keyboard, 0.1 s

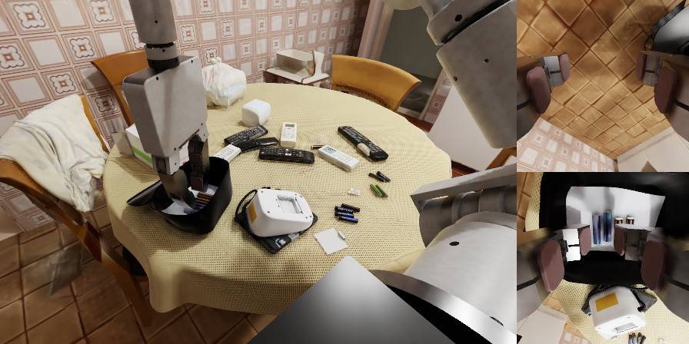R -147 392 404, 0 100 0, 34 0 94, 42. L -613 519 26, 7 100 -4, 99 -7 -8, 102. Base. Head -38 39. Camera 451, 0 63 78, 100 0 0

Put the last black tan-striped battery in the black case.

R> d2 r4 w1 z6
